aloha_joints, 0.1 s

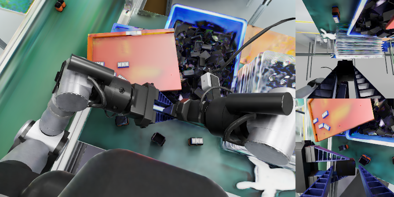R joints -65 -71 41 -131 -96 63 -23, 305 -37 270, 16 59 -79, 14 -81 -57, 61. L joints -27 23 -6 -132 72 89 -66, 306 -32 264, 14 -81 -57, 98 17 -1, 33. Camera 143 -10 835, 30 10 -95, 30 -95 0
[-0.479, 0.407, -0.102, -2.303, 1.258, 1.558, -1.160, 0.32, -1.134, -1.246, 0.712, -2.281, -1.679, 1.105, -0.400, 0.59]

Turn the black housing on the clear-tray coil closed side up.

[-0.490, 0.406, -0.105, -2.307, 1.257, 1.561, -1.168, 0.20, -1.134, -1.246, 0.712, -2.281, -1.679, 1.105, -0.400, 0.60]
